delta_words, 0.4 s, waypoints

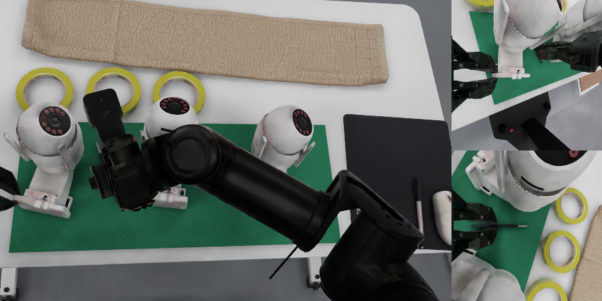R -99 829 251, -22 94 25, 91 10 40, 7. L -254 794 198, 52 85 -11, -18 -2 -98, 10. Camera 851, 13 93 35, 99 -14 0

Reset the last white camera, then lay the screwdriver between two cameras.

R right 4 down 2 tipaway 0 open 13 L right 1 up 1 near 1 tipaway 0 close 10
